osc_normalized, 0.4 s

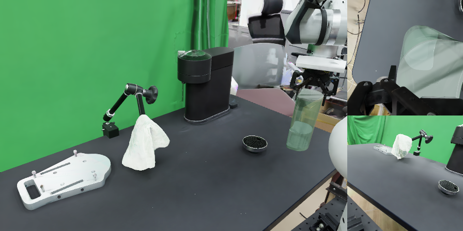R 387 -415 190, 0 -1 -100, 92 40 -1, 78. Camera -80 487 596, 73 -51 -46, -57 -82 0

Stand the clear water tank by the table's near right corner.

[0.004, -0.001, -0.005, 0.000, 0.000, 0.000, 0.08]
